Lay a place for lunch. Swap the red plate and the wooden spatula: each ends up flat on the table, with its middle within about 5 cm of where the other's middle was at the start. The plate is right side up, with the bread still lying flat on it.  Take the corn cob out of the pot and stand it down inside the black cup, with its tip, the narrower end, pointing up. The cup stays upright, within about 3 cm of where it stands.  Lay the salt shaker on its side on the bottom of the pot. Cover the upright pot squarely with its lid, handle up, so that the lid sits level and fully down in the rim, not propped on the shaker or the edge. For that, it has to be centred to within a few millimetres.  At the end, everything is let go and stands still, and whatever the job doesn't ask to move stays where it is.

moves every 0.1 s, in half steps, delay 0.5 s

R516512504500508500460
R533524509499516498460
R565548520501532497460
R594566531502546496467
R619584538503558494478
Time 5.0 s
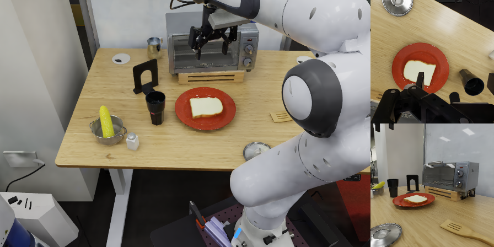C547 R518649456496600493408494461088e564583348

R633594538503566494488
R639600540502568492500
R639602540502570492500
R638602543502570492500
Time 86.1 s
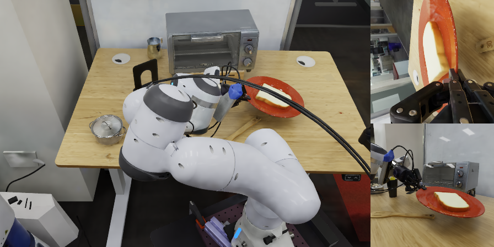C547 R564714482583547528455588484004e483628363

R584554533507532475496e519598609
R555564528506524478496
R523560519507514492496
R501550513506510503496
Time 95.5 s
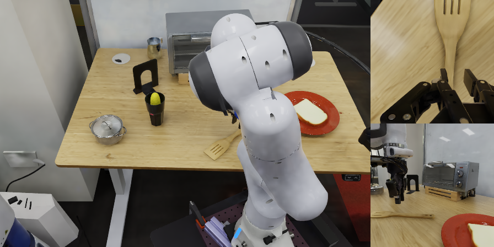C547 R549725457500600500433500574030e527587367

R495584487
R496574489
R495558491
R495538496
R497526495
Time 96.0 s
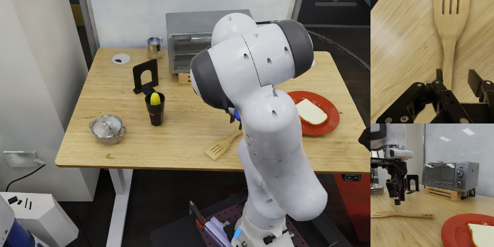C547 R548729457501600501432500573043e529587370

R499518494
R500512493
R502508492
R502506492
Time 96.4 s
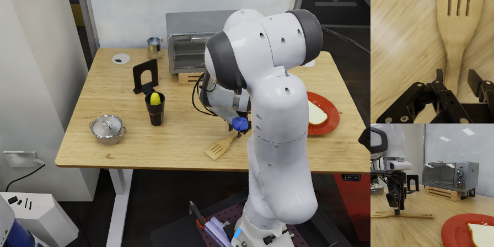C547 R548738456501600501432500573042e535586380

R502506492
R504506491
R504506491
R505506493
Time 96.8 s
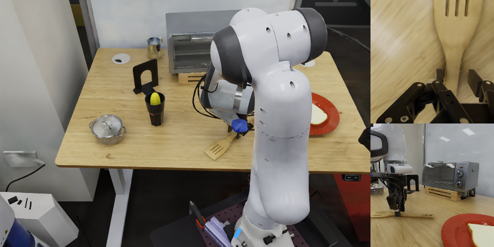C547 R547739457500600501432499573042e538587382

R503504494
R503504494
R501502495
R501502495
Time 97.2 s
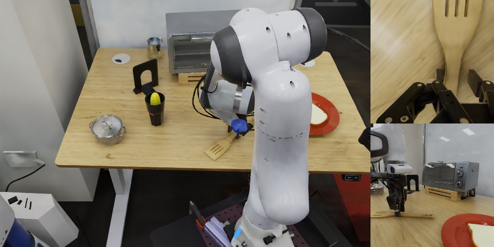C547 R547740456500600501432500573042e538587383

R500502496
hold
hold
hold
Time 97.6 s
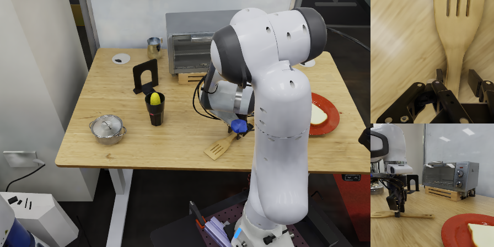C547 R548740456501600500432500574042e538587383

hold
R498500501500500500460
R498500501500500500460
R500500500500500500461
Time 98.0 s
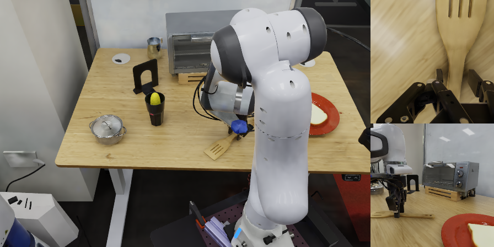C547 R548740456501600500432501574042e538587383

R500500500500500500472
R501500502501500502479
R501500502501500502480
R501500502501500502480
hold
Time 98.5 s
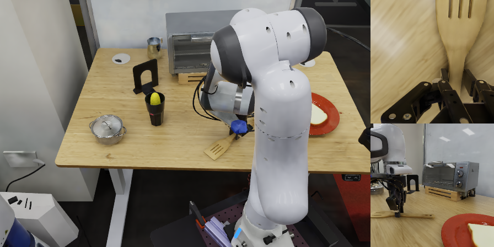C547 R547740455501600500432501574021e538587383

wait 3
R501480502
R499460503
R473446529500486500490
R444442551498474501490e499494475
R432456570498466501490
R437468578498466501490
R433478592498462501490e468520541
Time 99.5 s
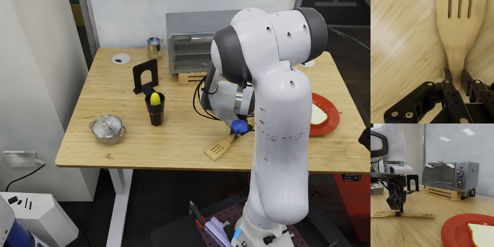C547 R548739456501600500432500574021e538586382

R449486576497470502490
R440490592497460502490
R427498605496452498490
R422510610497448495490
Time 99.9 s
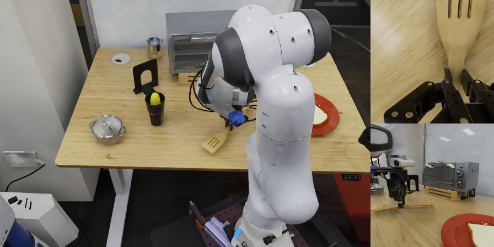C547 R541733462501600501424500565021e538586380

R424524609496450493490
R447548579496462493490
R469564555494474494490
R488564530494484494490
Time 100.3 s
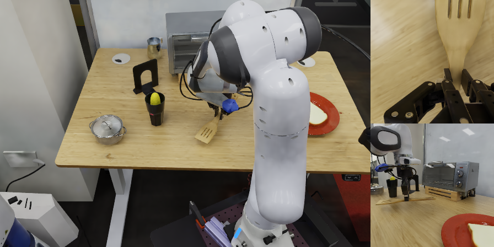C547 R530730476498600502413497548021e534589386

R497554518495490496490
R498540513496492498490
R496528509497494499490
R494518510
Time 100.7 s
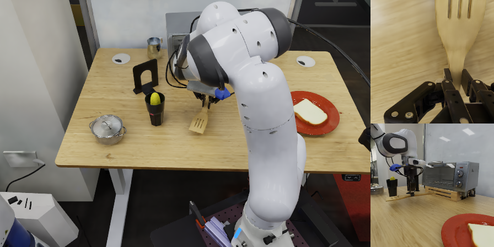C547 R520731488498600503405498532021e525594392

R494514510
R493510508
R495510507
R495510507
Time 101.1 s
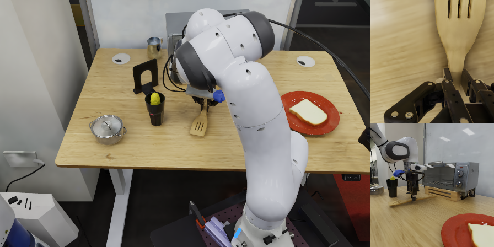C547 R520738490501600501404501528021e519600397

R495512507
R496510505
R499508503
R498504501
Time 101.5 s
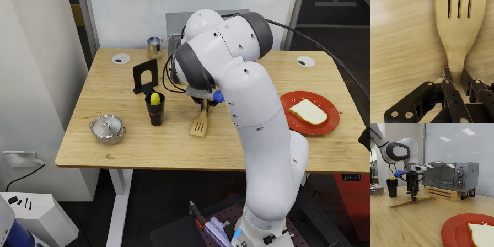C547 R520739490501600501404501528021e519600397

hold
hold
hold
hold
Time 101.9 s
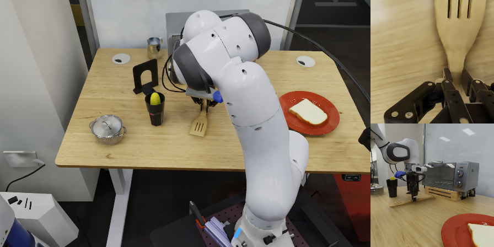C547 R519740491501600501404501526021e518601398

hold
R501498497501500502522
R501498497501500502522
R501498497500500500522
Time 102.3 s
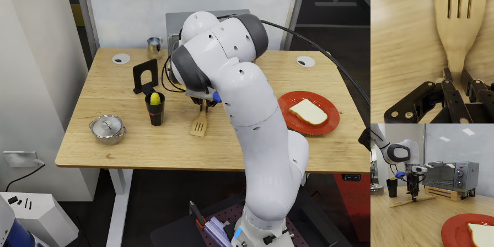C547 R519740491501600500403501526021e517602398

R501498497500500500513
hold
hold
hold
hold
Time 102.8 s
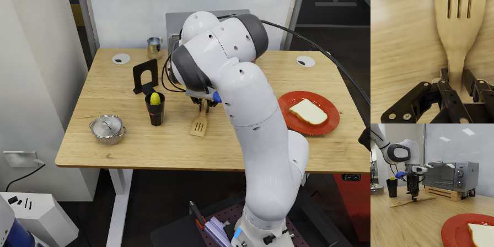C547 R519740491501600500403501526038e517602398

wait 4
R501476497
R500452496
R501414495
R500386493
R498390489
R496408486
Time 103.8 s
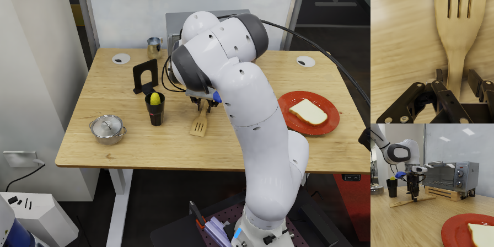C547 R519740491501600500403501526042e518602398

R498446485
R501474486
R503494489
R505500493
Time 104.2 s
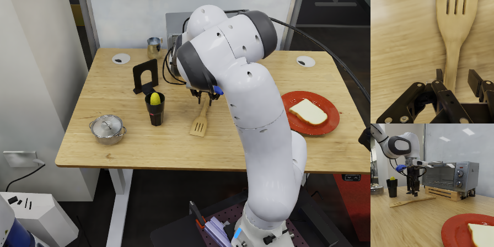C547 R519729492501600501403501524042e521597394

R504500495
R503498498
hold
hold
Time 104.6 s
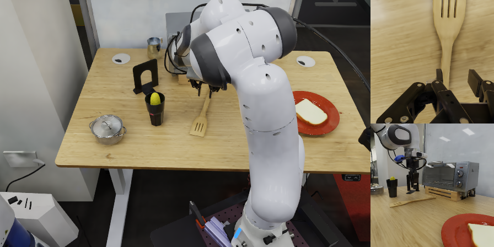C547 R519720491498600501403498525042e527592390

hold
hold
hold
hold
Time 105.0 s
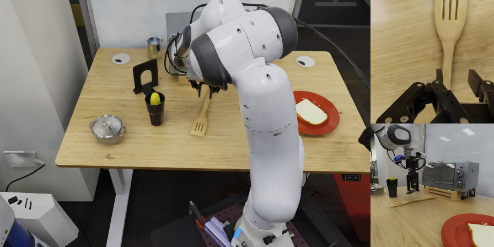C547 R519720490500600500403500526042e528592389

hold
hold
hold
hold
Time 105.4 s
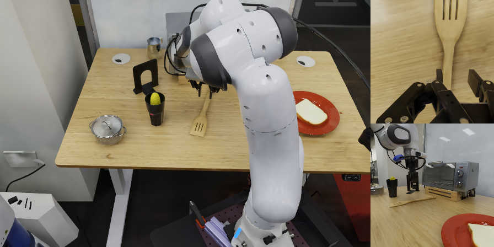C547 R519720490501600500403500526042e527592389

hold
hold
hold
hold
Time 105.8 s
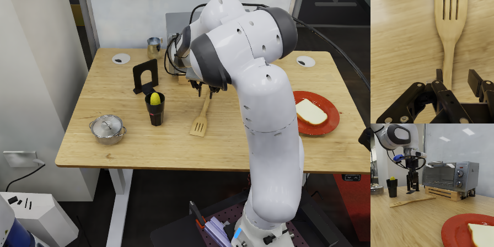C547 R519720490501600500404500526042e527592389

hold
hold
hold
hold
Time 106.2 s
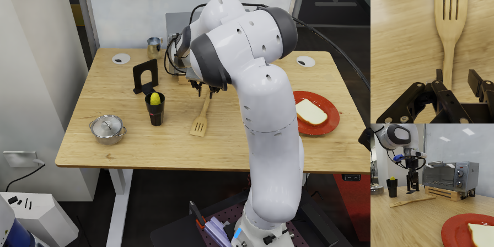C547 R519720490501600500404500526042e527592389

done
